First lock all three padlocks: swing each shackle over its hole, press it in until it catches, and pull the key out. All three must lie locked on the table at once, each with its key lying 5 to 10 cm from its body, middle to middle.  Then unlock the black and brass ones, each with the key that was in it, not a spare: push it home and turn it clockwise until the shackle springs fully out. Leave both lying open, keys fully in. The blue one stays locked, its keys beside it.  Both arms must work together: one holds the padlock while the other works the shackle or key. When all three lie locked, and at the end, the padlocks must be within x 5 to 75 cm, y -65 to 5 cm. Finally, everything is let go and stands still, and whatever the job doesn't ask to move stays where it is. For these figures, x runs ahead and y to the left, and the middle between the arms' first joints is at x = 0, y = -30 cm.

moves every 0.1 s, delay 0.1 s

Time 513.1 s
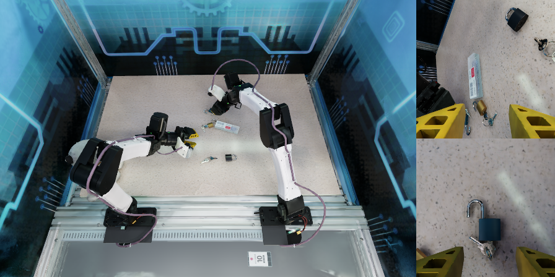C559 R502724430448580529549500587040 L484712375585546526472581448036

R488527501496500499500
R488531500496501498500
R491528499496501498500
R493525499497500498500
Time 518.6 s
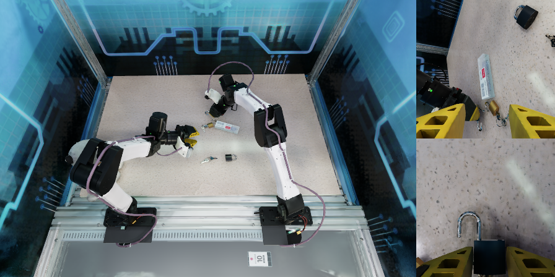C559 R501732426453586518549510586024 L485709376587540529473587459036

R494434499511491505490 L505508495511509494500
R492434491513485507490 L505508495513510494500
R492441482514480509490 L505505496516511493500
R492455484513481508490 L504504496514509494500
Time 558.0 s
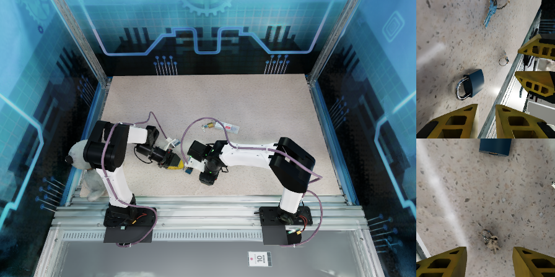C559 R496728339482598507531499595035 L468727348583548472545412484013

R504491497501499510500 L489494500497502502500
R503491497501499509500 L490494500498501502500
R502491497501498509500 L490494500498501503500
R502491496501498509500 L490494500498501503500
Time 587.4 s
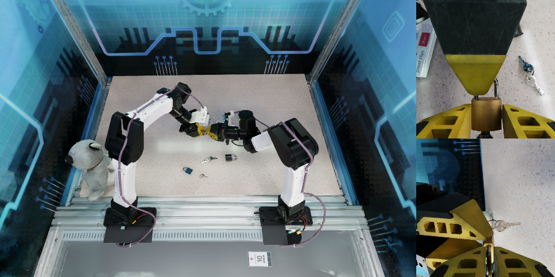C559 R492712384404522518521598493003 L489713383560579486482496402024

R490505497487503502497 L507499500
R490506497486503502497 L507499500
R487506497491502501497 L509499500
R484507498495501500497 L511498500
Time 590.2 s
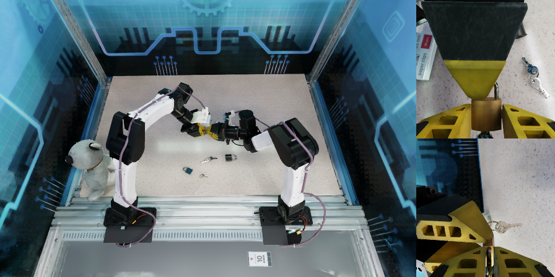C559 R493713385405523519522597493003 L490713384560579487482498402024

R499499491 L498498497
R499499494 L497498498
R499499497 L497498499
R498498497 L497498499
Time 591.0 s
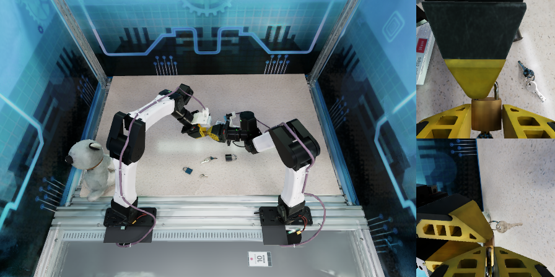C559 R494713383405524519522597491003 L491714383561578485481497402024

R498497499 L497497501
R499497499 L497497501
R499498499 L497497501
R499498499 L497498500
L498498500
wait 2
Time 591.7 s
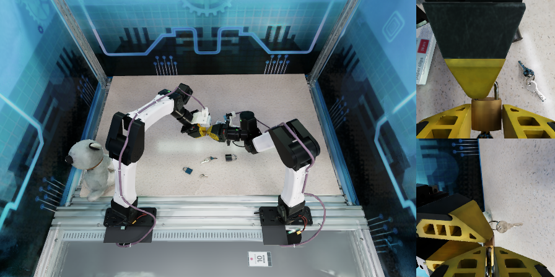C559 R494712383405523520522597492003 L491713383562578486481498402024

hold
L499500500500500501514
L499501500500500501510
L499501500500500501508
R501502503 L500503500
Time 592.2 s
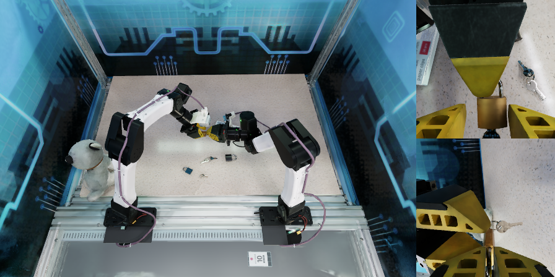C559 R493712382404522517521598493003 L491712383562577486479499402034

R501502503 L500503500
R501502503 L500503500
R501502503 L497504502498498500500
R501502503 L494505503498498498500
R501502503 L491505503498498496500
R500501503 L489506504497499495500
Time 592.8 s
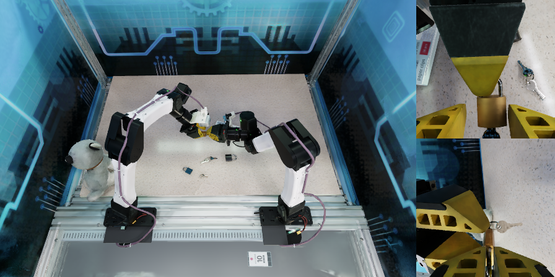C559 R494712382404522517521597492003 L490712383564576486480498402034

R500501503 L490506504498500494500
R500500503 L492506503499501494500
R500499502 L495507501499501495500
R500498502 L499508496498502497500
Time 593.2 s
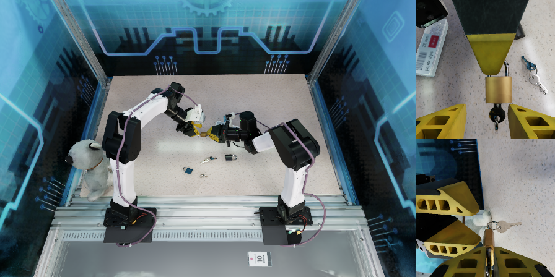C559 R494713382404523518522597491003 L485712386567573488483499402034

R500497503 L503507494497502498500
R500497502 L503507494497502498500
R500498502 L503507494497502499500
R499498502 L503508494497501499500
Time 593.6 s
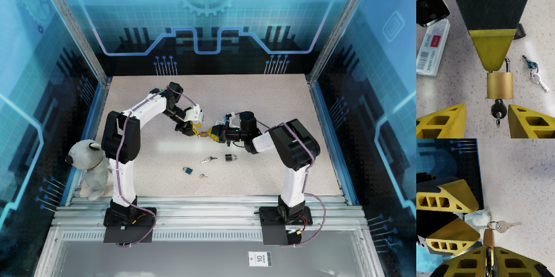C559 R494713382404523518522597491003 L486712386568572487482500402034

R500497502 L502508494497501499500
R500498502 L502508495
R500498502 L502505497
R499498502 L501504499
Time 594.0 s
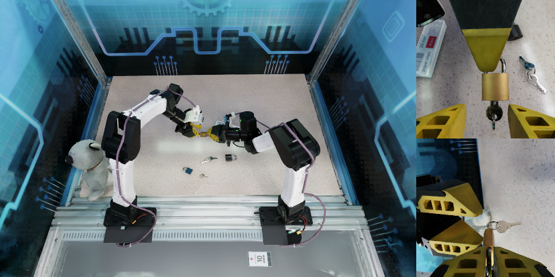C559 R494713382404523518522597491003 L486712385569571486481499402034

R500498502 L500505499
R500498502 L500505499
L500505499
L500504500
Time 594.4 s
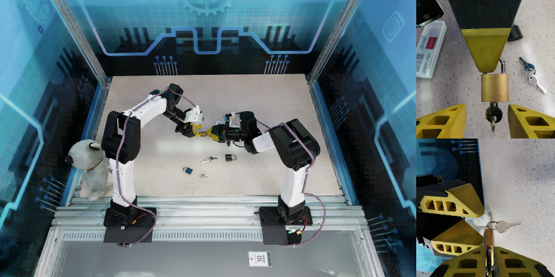C559 R494713382404523518522597492003 L486713385569571486481498402034

L500504500
L500504500
L500503500
hold
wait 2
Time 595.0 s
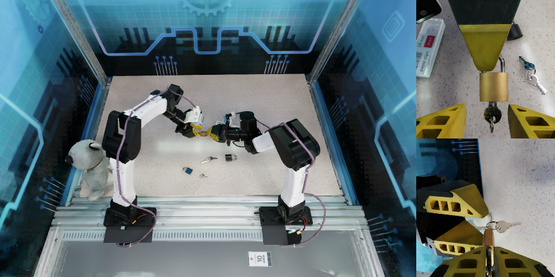C559 R494713383404523518522597492003 L486714385569571485481498402034

hold
L500501499
L499502497
L499502497
hold
L500497500
L500496500
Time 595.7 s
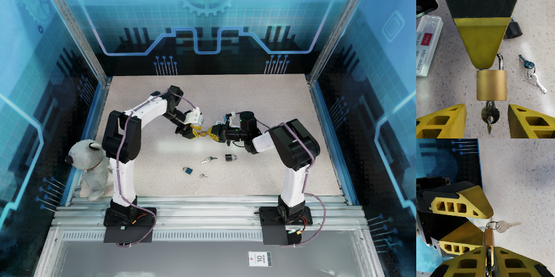C559 R494713383404523518522597492003 L486715384569571485481497402034

L500496500
L500496500
L500497500
L500497500
L500497500
L500497500
L500497500
L500497500
L500497500
L500497500
L500497500
L500497500
L500497500
L500498500
hold
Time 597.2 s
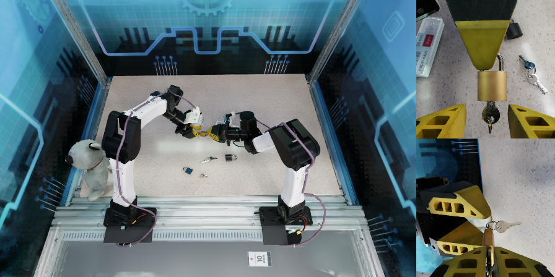C559 R494713383404523518522597492003 L486714384569571486481498402034

hold
hold
hold
L500500500500500501466
L500500500500500501466
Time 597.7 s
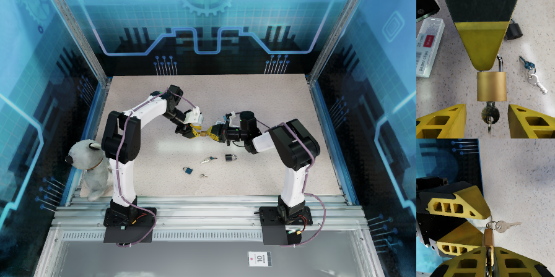C559 R494713383405523519522597492003 L486714384569571485481498402014

L500500500500500501487
L500500501500500500487
L500500501500500500487
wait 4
R500501498 L499501502
R501501497 L498502503
R502501497 L495504504500499501490
R503501498 L492505505
R504500498 L492505504
R505500497 L490505504
R505500496 L488506504
R504500495 L487506504
R505500494 L485506504
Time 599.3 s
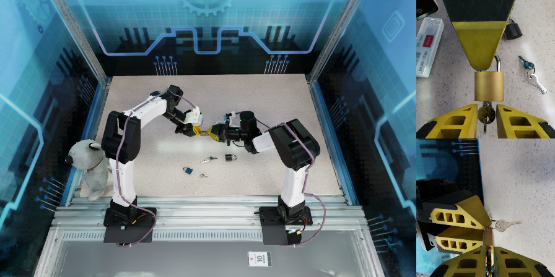C559 R494712383405523519522597492003 L486714384570570485481499402014

R506500492 L482506504499500500490
R506500492 L483506504
R506502492 L483507503
R506504492 L483509503
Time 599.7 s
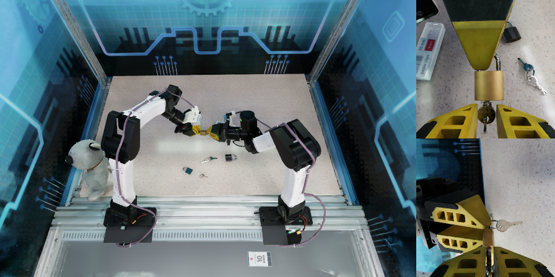C559 R494711383404522519521597493003 L486713384572568485480500402014

R506504492 L483509503499499503490
R506504492 L483509503499499504490
R506505492 L483510503499499504490
R506505493 L483510503498499504490
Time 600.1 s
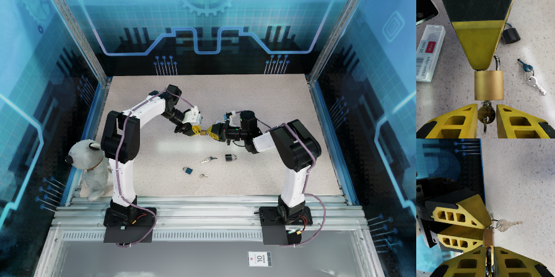C559 R494711383404522519521598494003 L486713384572567485479500402014

R506505493 L483511503498498505490
R506506493 L483511503498498505490
R506506493 L483511503498498505490
R505505494 L486509504498497506490
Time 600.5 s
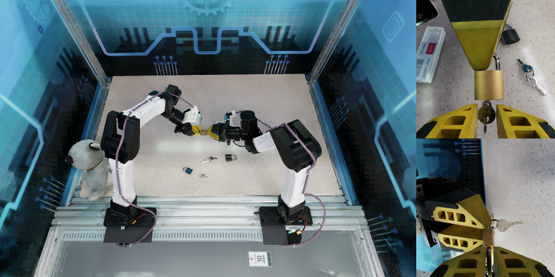C559 R494711383404522519521598494003 L486712384573567484478501402014

R504504495 L489508504498497506490
R503503496 L491507504498497506490
R502502497 L493505504498497507490
R502501498 L495505504498496507490
R502502497 L496505504498497506490
R501503497497499499497 L497505503498497505490
R501503497 L497504504499498505490
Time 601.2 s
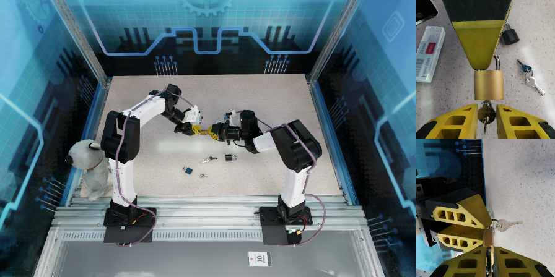C559 R494710383404522519521598494003 L486712384572567484479500402014

R501504497 L497505504499498505490
R501504497 L497505504499498505490
R501504497 L497506504499498504490
R501504497 L497506504499498504490
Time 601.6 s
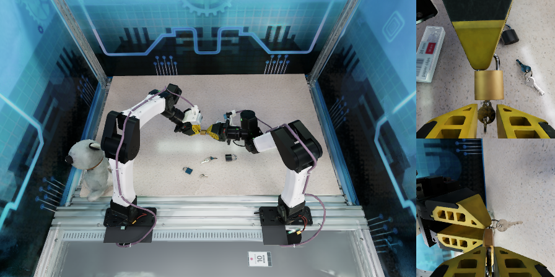C559 R494710383404522519521598494003 L486711384571568484479499402014

R501504497 L497506504499498504490
R501504498 L497506504500498503490
R501504498 L498506504
R500504498 L498505504
